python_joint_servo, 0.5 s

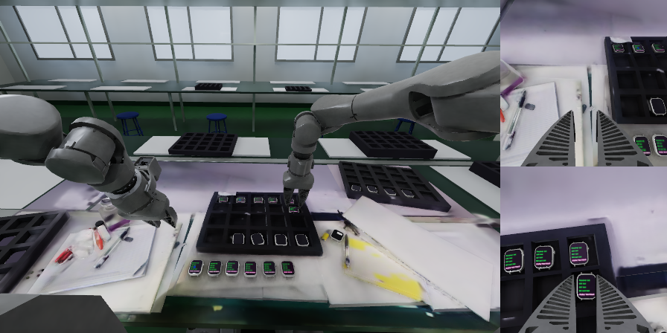R joints 15 -22 -125 -62 169 -40 -50, 363 -147 31, 15 -3 -99, -13 -99 1, 35. L joints -74 80 174 -140 -135 23 55, 178 265 117, 43 0 -90, -1 -100 0, 39. Base. Camera -240 24 553, 86 0 -50, 0 -100 1
right.servo_j([0.261, -0.389, -2.185, -1.079, 2.952, -0.698, -0.880])
right.gripper.move(0.035)
left.servo_j([-1.286, 1.394, 3.039, -2.441, -2.354, 0.402, 0.968])
left.gripper.move(0.039)
base.move(0.000, 0.000, 0.000)

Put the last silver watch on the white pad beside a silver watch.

right.servo_j([0.228, -0.400, -2.155, -1.068, 2.924, -0.699, -0.887])
right.gripper.move(0.036)
